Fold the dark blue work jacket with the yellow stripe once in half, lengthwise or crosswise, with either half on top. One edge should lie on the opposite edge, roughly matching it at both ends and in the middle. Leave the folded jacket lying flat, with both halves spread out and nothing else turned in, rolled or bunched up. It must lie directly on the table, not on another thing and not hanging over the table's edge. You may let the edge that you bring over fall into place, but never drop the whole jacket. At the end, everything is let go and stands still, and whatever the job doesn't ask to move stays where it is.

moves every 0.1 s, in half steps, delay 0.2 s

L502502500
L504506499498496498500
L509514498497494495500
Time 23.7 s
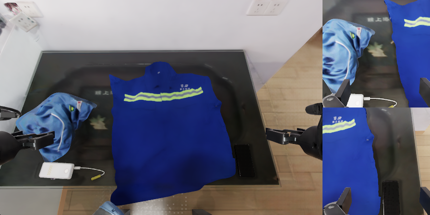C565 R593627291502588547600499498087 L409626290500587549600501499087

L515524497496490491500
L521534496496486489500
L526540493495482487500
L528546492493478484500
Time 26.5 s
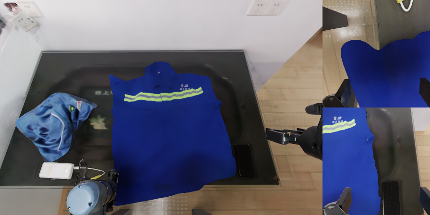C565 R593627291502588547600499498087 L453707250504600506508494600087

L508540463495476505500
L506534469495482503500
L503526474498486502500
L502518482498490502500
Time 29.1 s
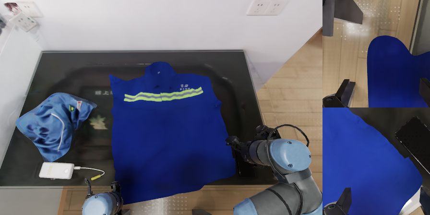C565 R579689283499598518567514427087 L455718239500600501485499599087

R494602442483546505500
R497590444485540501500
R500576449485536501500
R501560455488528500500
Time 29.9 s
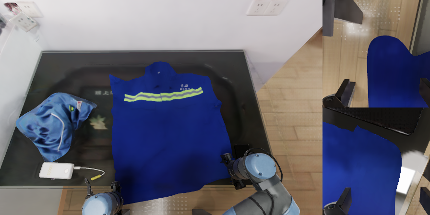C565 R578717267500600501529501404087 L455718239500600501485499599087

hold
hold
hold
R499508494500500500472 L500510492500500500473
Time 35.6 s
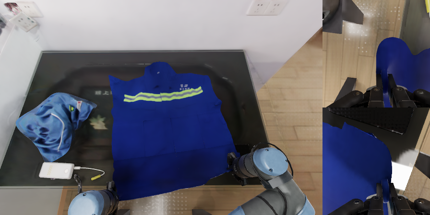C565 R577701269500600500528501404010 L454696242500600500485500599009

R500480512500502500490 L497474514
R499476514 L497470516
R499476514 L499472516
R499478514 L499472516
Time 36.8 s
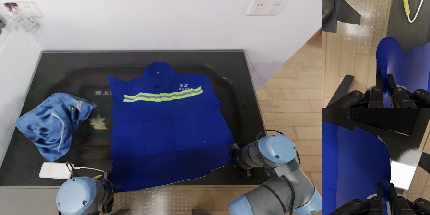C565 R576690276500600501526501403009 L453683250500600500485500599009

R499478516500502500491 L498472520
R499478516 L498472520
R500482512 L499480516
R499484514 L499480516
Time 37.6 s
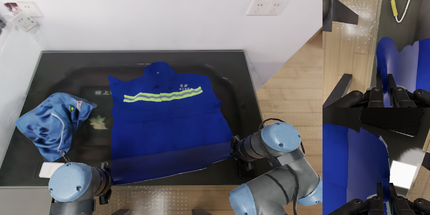C565 R576683281500600501525501403009 L453674257500600500485500599009

R498480520 L497476524500502498492
R496480518 L498476522
R497486514 L498480518
R499486516500502500491 L498482520
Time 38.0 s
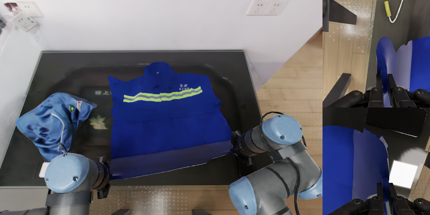C565 R576679285500600501524501403009 L452670261500600500486500599009

R498486518 L498482522
R498482522 L499478526
R498482520 L499478524
R498482522500502500491 L499478526
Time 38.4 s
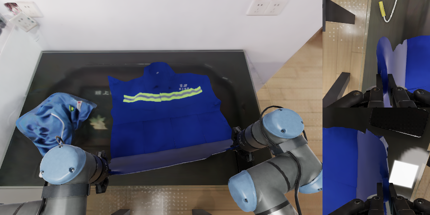C565 R575676288500600501523501403009 L452667265500600500486500599009

R498482522 L497478526
R498484522 L497478526
R499486516 L498484520
R499488516 L498484520
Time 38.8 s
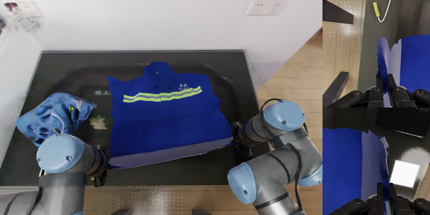C565 R575673292500600501522501403009 L451663269500600500486500599009

R496488518500502500491 L499484522
R497486524 L498482528
R497486524 L498482528
R497484524 L498482528
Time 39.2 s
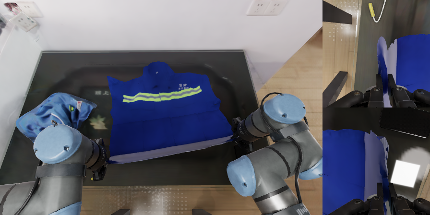C565 R575670295500600501522501402009 L451660273500600500486500599009

R496486522498502500491 L498482528500502500492
R496484522 L496482528
R496488518 L498486522
R498490520 L498486522
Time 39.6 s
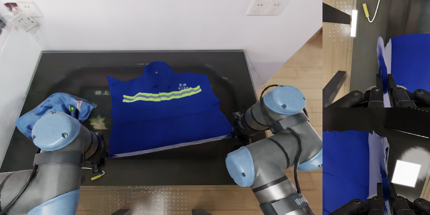C565 R574668300500600501521501402009 L450657279500600500487500599009

R498490520500502500491 L499486524
R497488524 L498484530
R497488524 L498484530
R497488526 L498486530
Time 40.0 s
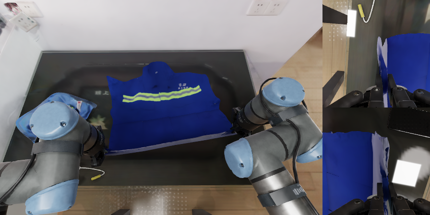C565 R574666304500600501520501402009 L450654283500600500487500599009

R497488526 L498484530
R495488524500502500491 L496486530
R496492518 L497488524
R496492520 L497490524
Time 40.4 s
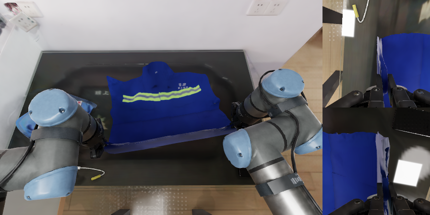C565 R573663309500600501519501402009 L449651289500600500487500599009

R498492522 L499488526
R497490526500502500491 L498488530
R497492524 L498488530500502500492
R497492526 L498488530
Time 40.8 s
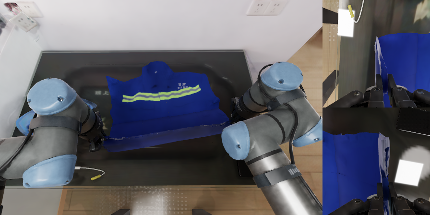C565 R573661313500600501518501402009 L449650294500600500487500599009

R497490526 L497488532
R497490526500502502491 L497488532
R498492520 L497490524
R496494520 L497492524
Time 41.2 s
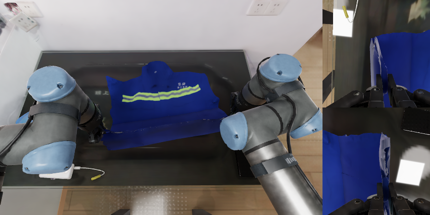C565 R572660317500600501517501401009 L448648300500600500488500599009

R496494522 L497492526
R495494525500502500491 L497492534
R496494528 L497490532
R497494526 L497492532
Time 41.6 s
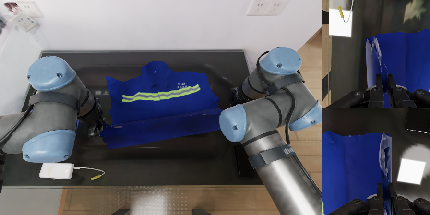C565 R572659321500600501516501401009 L448646304500600500488500599009

R496494528 L495492532
R495494525498502500491 L495492532
R496496522 L497492526
R496496520 L499494526500502500492
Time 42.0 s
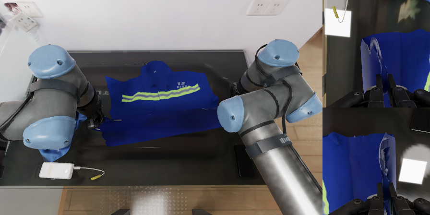C565 R572657326500600501515501401009 L447645309500600500488500599009

R498498522 L498496528
R496496528500502500491 L497494532
R496496528 L497494532
R496496528 L497494532
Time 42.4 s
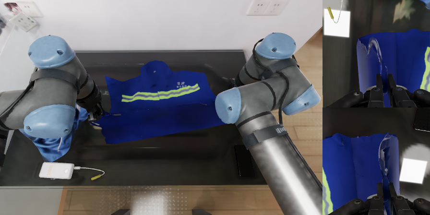C565 R571657330500600500514500401009 L447644314500600500489500599009

R497498526 L497496534
R497496526500502500491 L497494534
R496498520 L497496526
R496498522 L497496526
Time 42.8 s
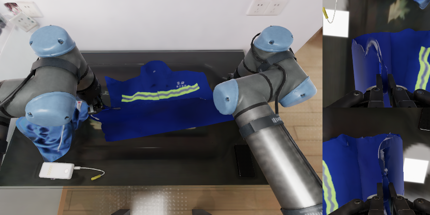C565 R571656335500600501513501401009 L446643321500600500489500599009

R495500524 L497498526
R496498528 L497498534
R496500528500502500491 L497498532
R496500528 L497498534500502500492
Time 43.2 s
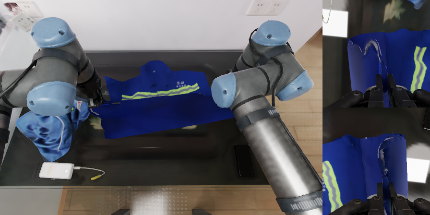C565 R570655340500600501512501401009 L446643326500600500489500599009

R496500528 L495498532
R497500526500502500491 L495498534
R498500522 L497498526
R498502522 L496500528
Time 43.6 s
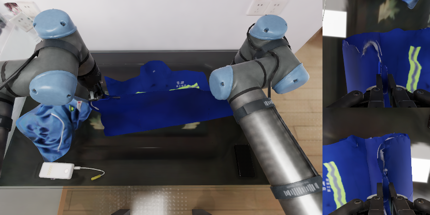C565 R570655345500600501511501401009 L445642332500600500490500599009

R497502524 L496502528
R496502528498502500491 L497502534
R497502526 L495500532
R496502528 L495500532
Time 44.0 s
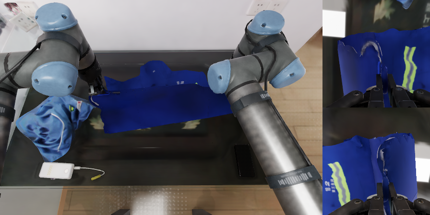C565 R569655349500600501510501400009 L445642337500600500490500599009

R497502526 L495502532
R496502528500502502491 L497502534
R496502522 L496502528
R496504522 L497502526500502500492
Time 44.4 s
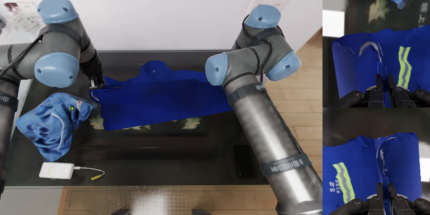C565 R569655354500600501509501400009 L444643342500600500490500599009

R496506522 L496504528
R497506526500502500491 L495504534
R496506528 L495504534
R496506528 L495504532
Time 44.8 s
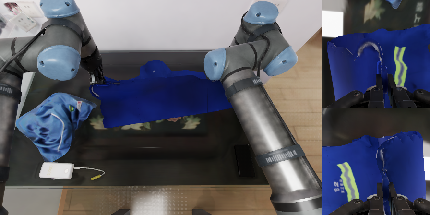C565 R568656358500600501507501400009 L443643348500600500491500600009

R496506528 L495504532
R497506526500502500491 L495506532
R498504520 L497504526
R498506520 L497506526
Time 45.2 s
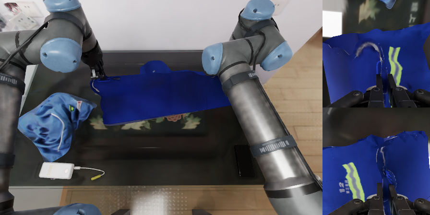C565 R568656364500600501506501400009 L443644354500600500491500600009

R498506522 L496506528
R496510528 L495508534500502500492
R496510528500502500490 L495508534
R496510528 L495508532
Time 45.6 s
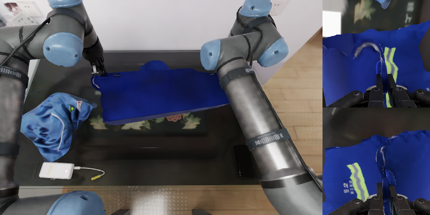C565 R567657368500600501505501400009 L442645359500600500491500600009

R497508526 L495508532
R497508526500502500490 L495508532502500500492
R498508520 L497506526
R498510520 L497508526
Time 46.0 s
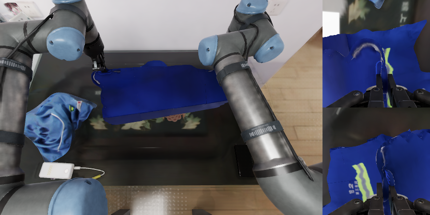C565 R567658372500600502504502400009 L442647364500600500492500600009

R498510522 L496508528
R497512526500502500490 L495512532
R497512526 L495512532502502500492
R497512526 L495512532
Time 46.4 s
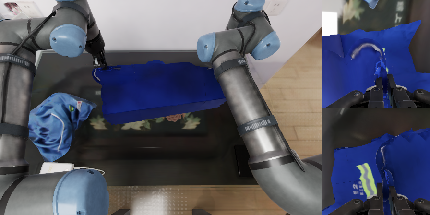C565 R566660376500600502503502400010 L441648369500600501492499600009

R497510526502502500490 L495510534
R497512526 L495510534
R498510520 L495508525
R498512520 L495510524502500500492
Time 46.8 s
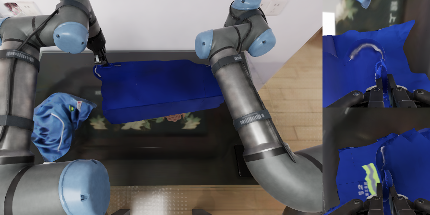C565 R566661381500600503502503400010 L441650375500600502492498600009

R498512520 L495512525
R497514524500502500490 L495514532
R497514524 L495514532504500501492
R497516524502502500490 L494514529
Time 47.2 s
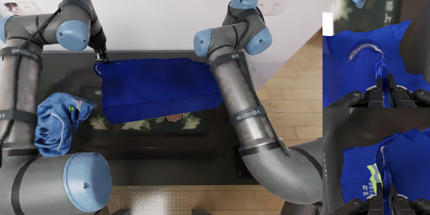C565 R566663385500600503501503400010 L440652379500600503492497600009

R497516526 L494516531
R497516526502502500490 L495516532
R498512520 L495512524
R498514518 L495512524502500500492
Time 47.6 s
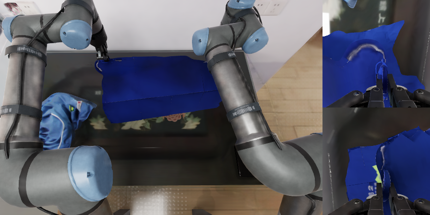C565 R565665389499600505500505400010 L440655385500600505493495600009

R498514520502500500490 L495514524
R498518522 L496518530504502501492
R498518522502502500490 L496518530
R499520522 L496518530
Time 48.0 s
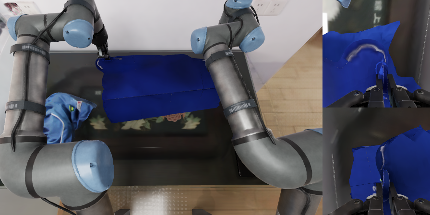C565 R565667393499600506499506400010 L439657389500600505493495600009

R499518524 L494518529504500501492
R499518524502502500490 L494518527
R498516518 L495514524
R498516518 L495514524
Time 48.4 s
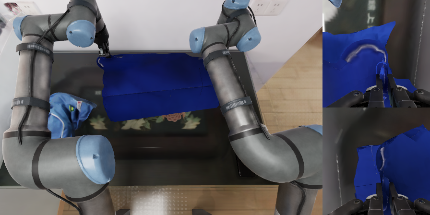C565 R564670398499600507498507400010 L439661395499600508493492599009

R498520518 L495518524502500500492
R500520520502502500490 L494522527
R500522520 L494522527504500501492
R500520520 L494522527
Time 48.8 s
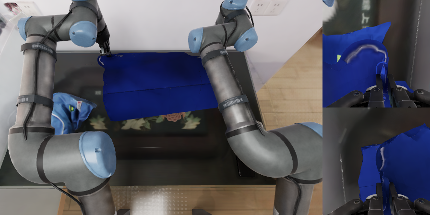C565 R564673402499600508497508400010 L438664399499600509494491599009

R498520522 L494520527504500501492
R498520520502502500490 L494522527
R499518516 L496516522
R501520516 L496518522502500500492
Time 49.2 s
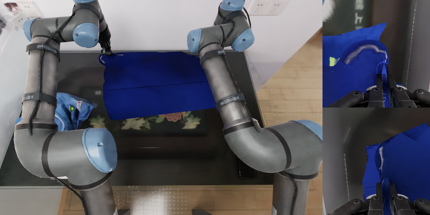C565 R563676406499600509496509400010 L438667404499599511494489599009

R501520516 L496520520
R500524518502500498490 L495524524504500501492
R500524518 L495526524
R500524518 L495524525504502501492
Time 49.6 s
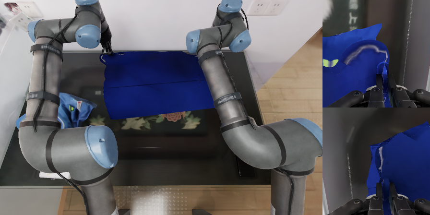C565 R563678408498599510496510401010 L438670407499599511494489599009

R500524518500502500490 L495526525
R500524518 L495524525
R501520515 L496518520502500500492
R499520514502502500490 L496520518
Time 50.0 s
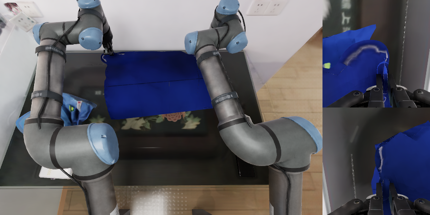C565 R562682412499599512495512401010 L437675412499599513495487599009

R500524512 L496522518504500499492
R499528516 L496526522
R501528516 L496528522
R501528516500500500490 L496524522502500500492
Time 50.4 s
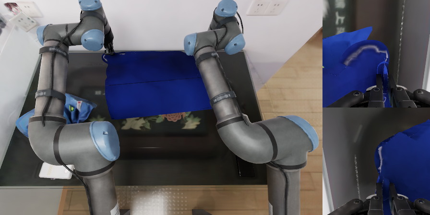C565 R562685415499599514494513401010 L437679415499599515495485599009

R499528514502502500490 L496528522
R499526514 L496526522504500501492
R500524512 L494522517
R500524512 L495522515
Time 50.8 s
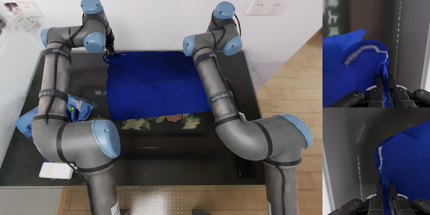C565 R562689418498599515493515401010 L437683419499599516495484599009

R500524510 L495524515
R500528512502500500490 L494530517502500500492
R499528514 L494530517
R499528514 L494530517
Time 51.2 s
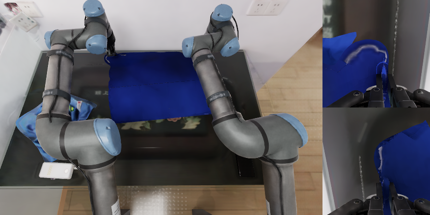C565 R562693421498599515493515401010 L436688422499599517495483598009

R500526512 L494532517502500500492
R500526512502502500490 L496530518
R500522510 L495524513
R502524509 L495524513
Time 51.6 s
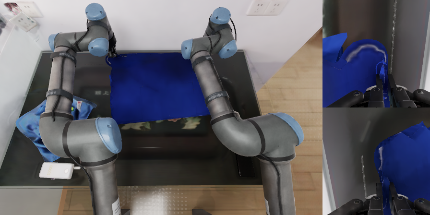C565 R561697423498599516493516402010 L436693425499598519495481598009

R500526508 L496526511502500500492
R500528510 L495532515
R500528510 L495532513
R502528511 L495530513
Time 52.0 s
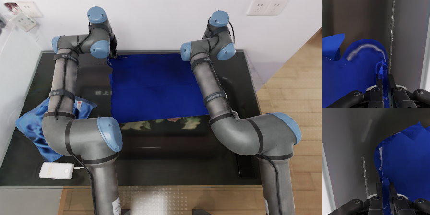C565 R561701425498599517492517402010 L436698427499598519495481598009

R502528511 L495530513502500500492
R502528511502502500490 L495530513
R500522508 L496524511
R501522504 L496526507
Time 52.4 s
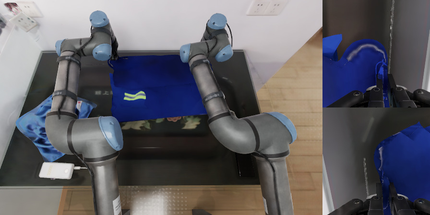C565 R561706427498598517492517402010 L436703429499598520495480598009

R501518504 L496522507
R501522504 L497524505
R501522504 L497522505
R501516504 L497518504
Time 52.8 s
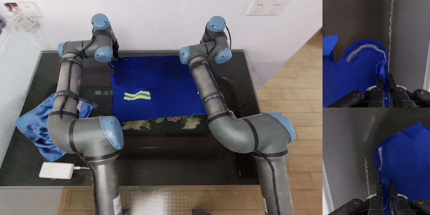C565 R561709428498598518491518402010 L435707430499598520495480598009

R502516502 L497518504
R502514502 L497516504
R502514502 L497516504
R502514502 L497514504
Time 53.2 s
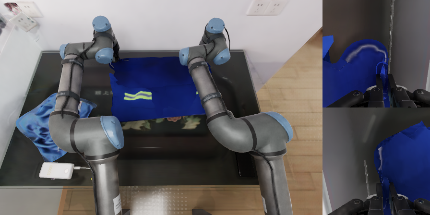C565 R561712428498598518491518402010 L435710431499598520495480598009

R502512500 L497512504
R502510500 L497510504
R502510500 L497510504
R502508500 L497508504
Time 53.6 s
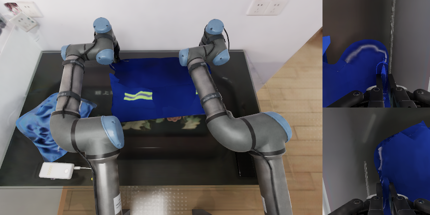C565 R561714429498598518491518402010 L435712431499598520495480598009

R502508500 L497508504
R502508500 L498506502
R502508500 L498506502
R502508500 L498508502
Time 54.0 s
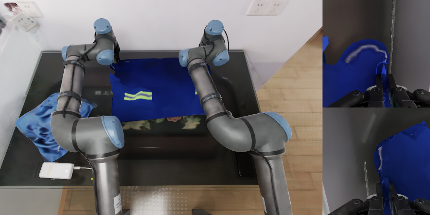C565 R561715429498598518491518402010 L435714432499598520495480598009

R502506502 L497506504
R502506502 L497506504502500500492
R502506500 L497506504
R500506498 L496506501
